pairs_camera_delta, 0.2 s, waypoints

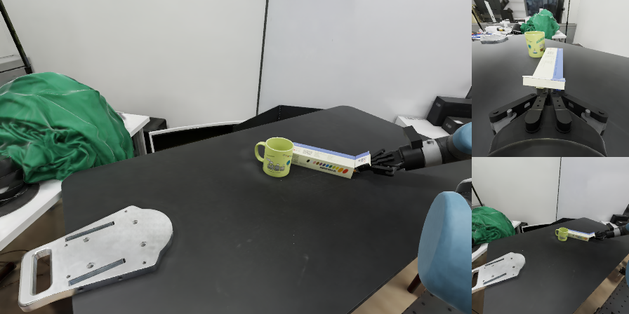R 400 31 809, -87 24 44, 27 -51 81, 1. Camera 475, 4 -84 -54

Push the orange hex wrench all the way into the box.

position x=+10 y=+5 z=-3 rotation rx=-0.2 ry=-0.1 rz=+0.1 grip=-1
